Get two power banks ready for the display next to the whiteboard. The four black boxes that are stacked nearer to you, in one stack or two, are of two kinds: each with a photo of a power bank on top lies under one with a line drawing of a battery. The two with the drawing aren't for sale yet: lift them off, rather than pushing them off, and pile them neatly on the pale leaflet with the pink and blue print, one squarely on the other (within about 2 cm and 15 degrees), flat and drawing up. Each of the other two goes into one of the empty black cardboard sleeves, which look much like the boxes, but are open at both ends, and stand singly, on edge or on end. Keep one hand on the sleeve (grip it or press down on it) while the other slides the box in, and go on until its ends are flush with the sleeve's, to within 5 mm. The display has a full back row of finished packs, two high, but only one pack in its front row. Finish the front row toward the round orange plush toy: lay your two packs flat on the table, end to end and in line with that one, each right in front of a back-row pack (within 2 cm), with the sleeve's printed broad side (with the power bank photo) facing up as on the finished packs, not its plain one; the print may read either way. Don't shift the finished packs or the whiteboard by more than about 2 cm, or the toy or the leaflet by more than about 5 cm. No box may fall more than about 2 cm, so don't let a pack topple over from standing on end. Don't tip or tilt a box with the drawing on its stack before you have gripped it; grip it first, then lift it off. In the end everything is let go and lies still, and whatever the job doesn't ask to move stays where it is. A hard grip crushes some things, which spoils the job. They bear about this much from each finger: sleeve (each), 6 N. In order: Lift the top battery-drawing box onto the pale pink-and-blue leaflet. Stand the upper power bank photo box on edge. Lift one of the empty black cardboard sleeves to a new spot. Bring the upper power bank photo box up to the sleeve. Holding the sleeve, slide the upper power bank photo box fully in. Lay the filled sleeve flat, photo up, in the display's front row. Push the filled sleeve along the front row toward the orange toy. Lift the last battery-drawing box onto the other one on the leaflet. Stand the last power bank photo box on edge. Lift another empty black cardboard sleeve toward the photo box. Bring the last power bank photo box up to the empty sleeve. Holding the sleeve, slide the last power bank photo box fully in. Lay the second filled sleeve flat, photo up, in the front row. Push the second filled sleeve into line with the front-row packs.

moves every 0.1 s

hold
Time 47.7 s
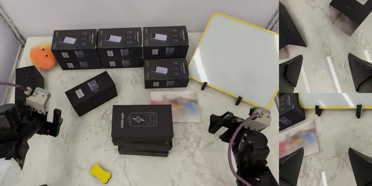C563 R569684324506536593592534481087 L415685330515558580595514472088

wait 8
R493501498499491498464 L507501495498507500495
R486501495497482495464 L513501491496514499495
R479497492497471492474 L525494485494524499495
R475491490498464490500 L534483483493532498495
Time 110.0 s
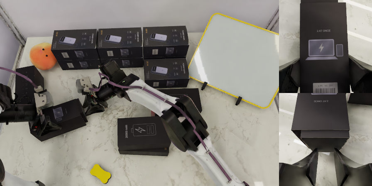C563 R439699337414535464462502592029 L422692329575559529537498407075

R499502498 L502498503
R502502499
R503502500
R503502500
R503502500
R503502500
R503502500
R503502500
R503502500
R503502500
R503502500
R503501500
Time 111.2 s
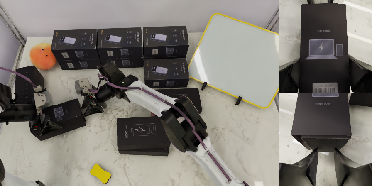C563 R439699337414535464461501592029 L422691329576558529537498407075

R503501500
hold
R501499501
R500497502 L498501499
R500497502 L498501499
R498498502 L498501499
R497498502 L499501499
R496498501 L499501499
R495497500 L499501499
R495497500 L499501499
R495497500 L499501499
R495497500 L499501499
R495497500
R495497500
R495497501 L499501499
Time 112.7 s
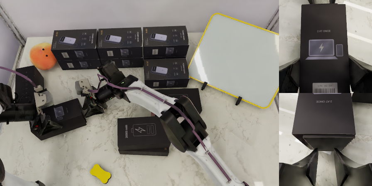C563 R439700336414536463462504592029 L422691329576558529537499407075

R495497501
R495497501
R496497501
R496497500
R496497500
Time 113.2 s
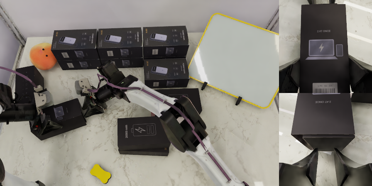C563 R439700336414535463462504592029 L422691329576558529537499407075

R497497500
R497497500
R498498500
R500498501
R502498503
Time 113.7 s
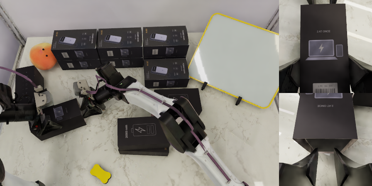C563 R438700335414535463461502592029 L422692329576559529537499407075

R503498503
R503498503
R503499503
R503499502
R503499502
R503499502
R503499502
R502499502
hold
R509494501499499499500 L500499499
R517490503498498499500 L501499498499500500500
R535476509499498499522 L501495498
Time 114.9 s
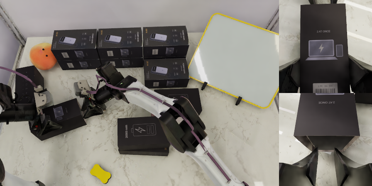C563 R439701335415537462461504592032 L422692329576559529537499407075

R550459516500498500522 L502491498
R565445515502501500516 L503485499502501500500
R573434508504503500500 L503478500505501501500
R578438491503504499500 L512472505514503504500
R578448479502504497500 L521469509522505506500
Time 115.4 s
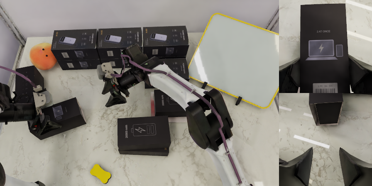C563 R464683342414540470467502595050 L423688329575559532536505407075

R578463469500505495500 L538471521528507507500
R578473465499505494500 L550477531529508507500
R580480461498506493500 L556484543528508506500
R581482461499507493500 L555486553527506505500
R582488458500507492500 L551488560527504506500
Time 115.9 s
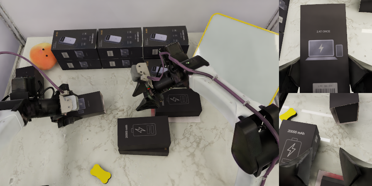C563 R493670331413545478476502597050 L445682336577553535519534408075

R581493456500507491500 L550488565528503506500
R578503456500508490500 L549492568528504507500
R575512456500509490500 L547493569529504507500
R561524462500509491500 L544489572532504507500
R548531470500508493500 L544482576535505506500
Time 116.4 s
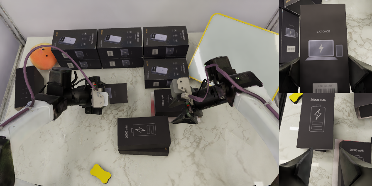C563 R520667319415552493490498599050 L466687350579551535504552414075

R528530478497504495500 L539481573534504504500
R515527483495502497500 L535484568531504503500
R507519489496500498500 L524487555525502500500
R505515490496500499500 L516488544519500498500
R504511493497500499500 L509490534516499496500
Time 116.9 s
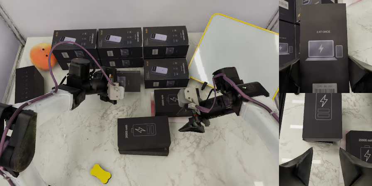C563 R525672315416554494492499600050 L477691365581546538498565424075

R504510493497501499500 L507494527514498495500
R504510493497500499500 L505496522512498497500
R503510493497500499500 L503499517509498498500
R503508494497500499500 L501499513507498499514
R502505496 L500499511506498500512
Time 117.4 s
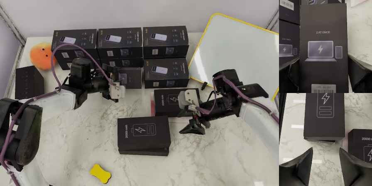C563 R526674314416554493492501600050 L478691368582541540500569428082

R501503497 L500498510506498500509
R501502498 L499499509505498500500
R501502498 L499500509504498500500
L499500508504498500500
L499499505504498500500
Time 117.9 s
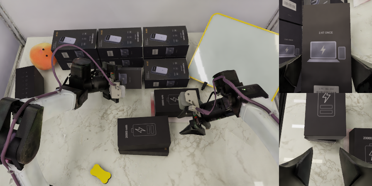C563 R526675314417555493492502600050 L479691370582539541501571430086

L498497501504498500500
L496496493503498501500
L495497486
L494496482
L493492482503498500500
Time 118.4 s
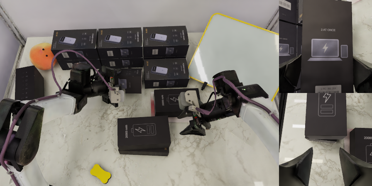C563 R526675313417555492492502600050 L478694366582540541501571429086

L492491483505499500500
L492493483506499500500
L488493481505500500500
L485494477504500500500
L479495471
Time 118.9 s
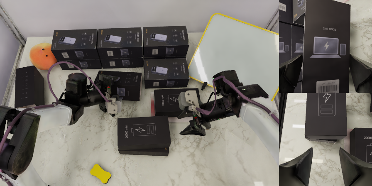C563 R526675313417555492492502600050 L475695357582539541500573431087

L475495467501500500500
L476496472500499500500
L479496479499497500500
L487498487
L492499491
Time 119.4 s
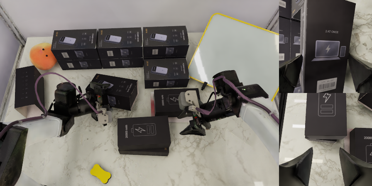C563 R526675313417555492492502600050 L468694350582538543501574433087

L495500494
L495500494
L495500494
L495500494
L496500495
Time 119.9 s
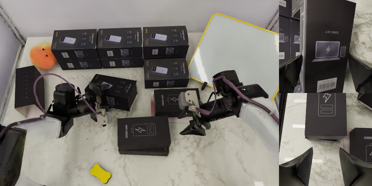C563 R526675313417555492492502600050 L467694349582538544502574433087

L498500497
L499501498
L500502498
L500502499
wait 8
L501501501
L503500503499499500500
L507500506
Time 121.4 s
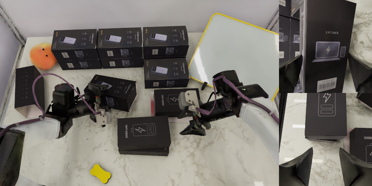C563 R526675313417555492492502600050 L467694348582538543502573432087

L510499508
L512499511
L514498512
L512498512
L511497512
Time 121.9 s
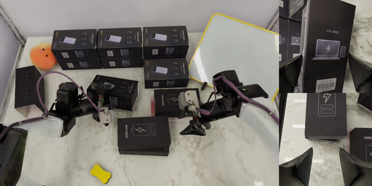C563 R526675313417555492492502600050 L470695349581540543502571430087

L511495513
L512495513
L513494512503500500500
L513493512504501500500
L511492512505501500500
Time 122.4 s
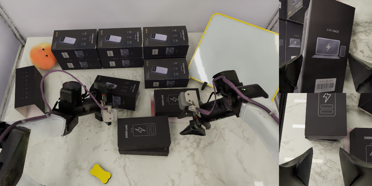C563 R526675313417555492492502600050 L472695350581541542502569428087

L509492512505501500500
L508492512506501500500
L508492512506501500500
L508493511506501500500
L508493511506501500500
L507493511506501501500
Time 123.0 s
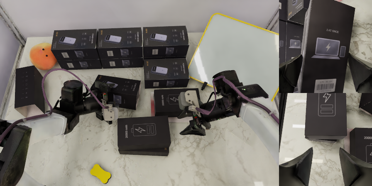C563 R526675313417555492492502600050 L473695351581541542502569428088

L505493509506501501500
L502493507505500500500
L500495505504500500500
L499495504504500500500
L499496503503500500500
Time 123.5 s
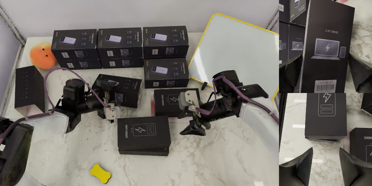C563 R526675313417555492492502600050 L474694352581540542502570429088

L499496503
L499497502
L498499501
hold
hold
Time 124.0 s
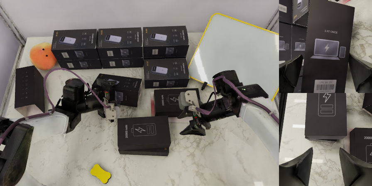C563 R526675313417555492492502600050 L474693352582539543502572431088

hold
L499500497
L499499495
L499498491
L498497488500499500500
L497497484
L497498479
L498500482
L499502482
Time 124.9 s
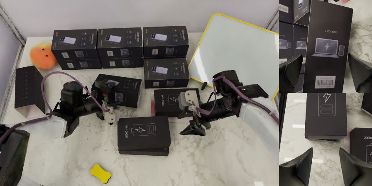C563 R526675313417555492492502600050 L473692350581538545502574433088

L499502483
L499503481
L499502482
L500502483
L499503483
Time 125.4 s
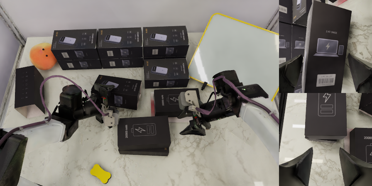C563 R526675313417555492492502600050 L473692347581539545502574433088

L500503484
L500502486
L500502489
L500500492
L500499492
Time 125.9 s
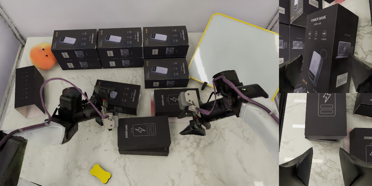C563 R526675313417555492492502600050 L473693345581539544501573432088

L500500492
L500500493
L500503494497500500500
L500506495496500500500
L500506496496500500500
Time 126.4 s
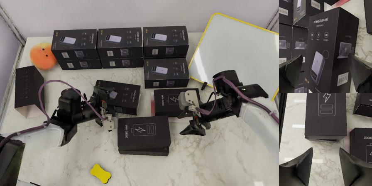C563 R526675313417555492492502600050 L473692344581537545502575433088

L499506496497500501500
L499506497497500501500
L499505497
L499504498
L500502499
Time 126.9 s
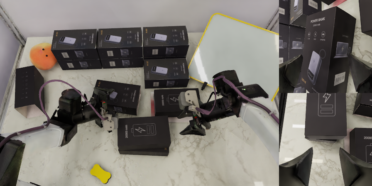C563 R526675313417555492492502600050 L473693343581539544502573432088

hold
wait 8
L500500503
L501500506500501500500
L501500512
L502500519
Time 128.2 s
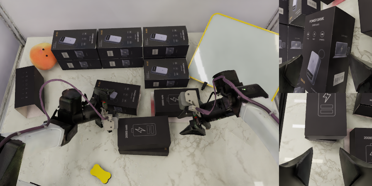C563 R526675313417555492492502600050 L473693344581540543502572431088

L503501527
L504502530
L503503532
L501501533
L499500529
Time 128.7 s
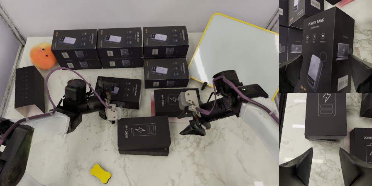C563 R526675313417555492492502600050 L476694351582540540501570428088

L498498527503499501500
L497498525503499501500
L497498525504499501500
L496498524504499501500
L496498522504499501500
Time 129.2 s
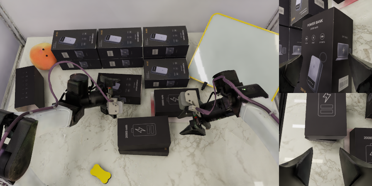C563 R526675313417555492492502600050 L477694356583541539501569427088

L496497522505498501500
L496496523506498501500
L496496521506498501500
L495496520506498501500
L495496517505498501500
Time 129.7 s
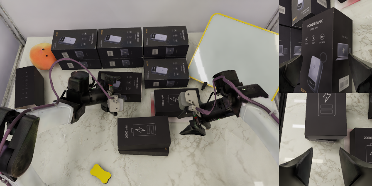C563 R526675313417555492492502600050 L478694358583540539501569428088

L495496516505498501500
L494496516505498501500
L494496516505498501500
L495496515505498501500
L496497510504499501500
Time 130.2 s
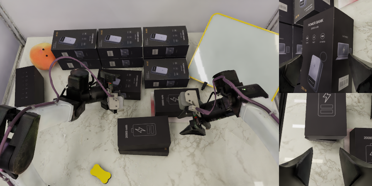C563 R526675313417555492492502600050 L477694360582540541501570429088

L498497506504499501500
L499497503
L500497502
L500498501
hold
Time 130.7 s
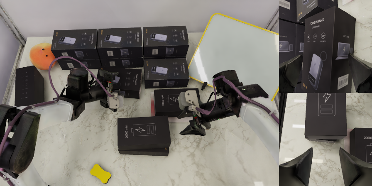C563 R526675313417555492492502600050 L476693362581540543501573431088

L502499498
L501500498
L501500498
L501501498
L501501498
L501501498
L501501498
L501501498
L501501498
L501501498
L501501498
L501501498
L501501498
L504500499
L506500500499499499500
L511501499
L515501499498499500500
L516503503
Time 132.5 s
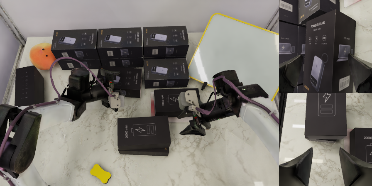C563 R526675313417555492492502600050 L478692362581538544501574432088

L513504508497500501500
L509505516496499501500
L506505521496499501500
L506505522497498501500
L505505522497498502500
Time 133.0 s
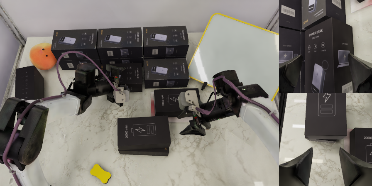C563 R526675313417555492492502600050 L483692368583537542501574432088

L504505517497498502500
L501504516497498502500
L499504511498498502500
L499504507498498502500
L498504505498498502500
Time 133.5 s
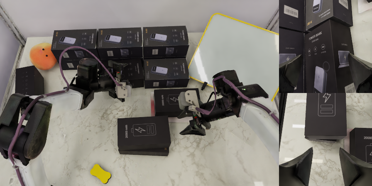C563 R526675313417555492492502600050 L484692372583537542501574432088

L497504505498497502500
R498497509499503498500 L494504500498499502500
R496494517499506496500 L490504496
R488491537499509495500 L477506486497500503500
R480491551499512493500 L464508476495500503500
R470497561499511493500 L450510468491500504495
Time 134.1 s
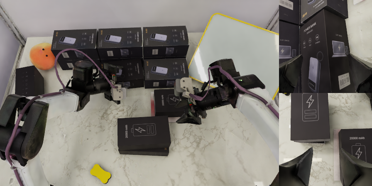C563 R523672325418558498499502600050 L477695370582539542501572431087

R466503564499511493500 L448504465488501504495
R465509565498511494500 L449505468483501505495
R465511565498510494500 L448513469478500505495
R465513561498510494500 L449522479471498507495
R465515557497509494500 L450522492469497508495
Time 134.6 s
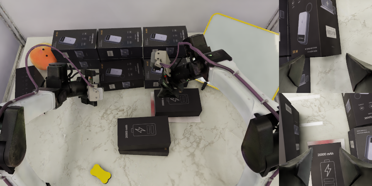C563 R509676350422563504508504600050 L455696367576550541502561421079

R465518554497509493500 L465517509469496507495
R464520554497510493500 L478525513468495507495
R464524552497510492500 L495530507471497505495
R465526547497510492500 L505527503476498505495
R469526536497508493500 L509519496483499503495
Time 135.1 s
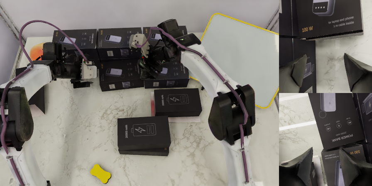C563 R494684373426567511516502599050 L447699380571562534503546411071

R474524526498507495500 L512511493488500501495
R483518513498505496500 L508508489490500501495
R488510506499503498500 L505507488491500501495
R493503502 L503507488491499501495
R495499500 L503508488491499501495
